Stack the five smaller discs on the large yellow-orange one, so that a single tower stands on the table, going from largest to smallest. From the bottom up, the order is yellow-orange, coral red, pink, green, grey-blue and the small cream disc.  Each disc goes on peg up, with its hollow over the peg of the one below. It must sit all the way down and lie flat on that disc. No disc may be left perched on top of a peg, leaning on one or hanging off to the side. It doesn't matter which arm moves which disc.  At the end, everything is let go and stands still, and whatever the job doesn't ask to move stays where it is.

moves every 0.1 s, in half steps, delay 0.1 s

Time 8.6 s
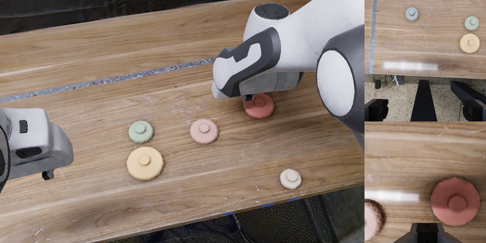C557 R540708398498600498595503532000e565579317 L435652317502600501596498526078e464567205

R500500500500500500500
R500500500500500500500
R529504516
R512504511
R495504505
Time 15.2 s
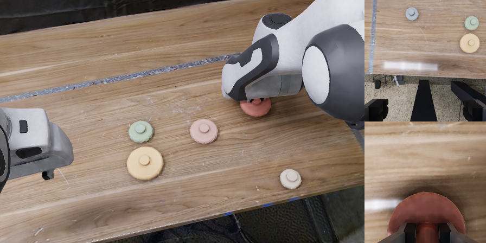C557 R549717407498600501598501521020e564586324 L435652317502600501596498526078e464567205

R376420402497466495490
R368430392497464493490
R366440389497466493490
R370448390497468493490
R371454395500470492490
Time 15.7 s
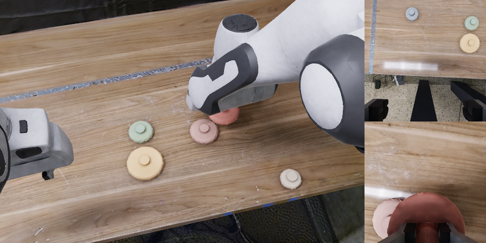C557 R523709392497600500591503541020e559579315 L435652317502600501596498526078e464567205

R375458397500470492490
R374464399502472492490
R374468401502472492490
R373480403502470492490
R375490406502468490490
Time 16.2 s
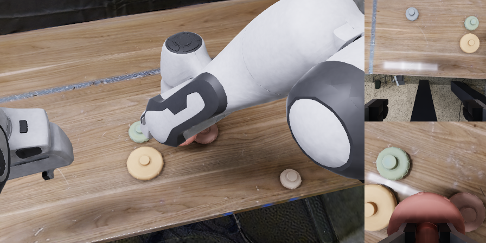C557 R495705374497600499580503560020e551577308 L435652317502600501596498526078e464567205

R396514422502472490490
R416536443502478490490
R448550475502486492490
R472558498502494492490
R487544514503498495490
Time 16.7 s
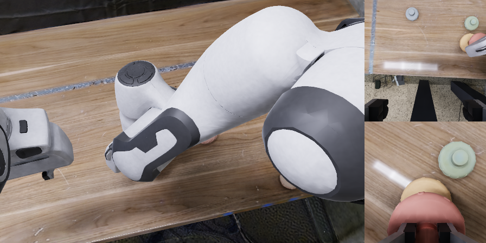C557 R480711360499600498570502572020e545579306 L435652317502600501596498526078e464567205

R492526517505500495490
R494508517505502495490
R497496516507502495490
R499490514507502495490
R499492512505502495490
